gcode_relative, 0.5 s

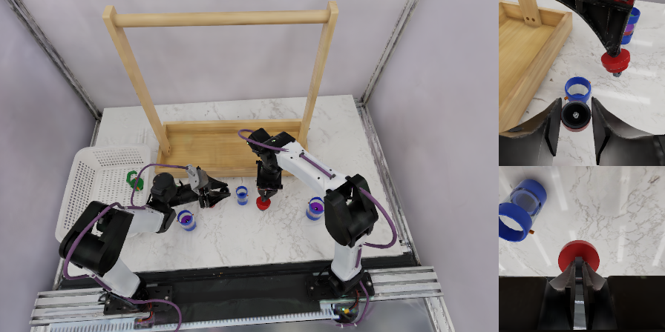R 277 -97 108, 4 11 -99, -13 -98 -11, 7. L 299 30 126, 25 -97 -7, -97 -25 1, 31. Camera -105 -36 965, 50 -2 -87, -6 -100 -1

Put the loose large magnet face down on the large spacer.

T1 G91 G1 X0.0 Y0.0 Z0.0 A0.0 B0.0 C0.0 S0.0
T2 G91 G1 X1.0 Y-1.7 Z-2.3 A1.3 B0.8 C0.5 S0.0
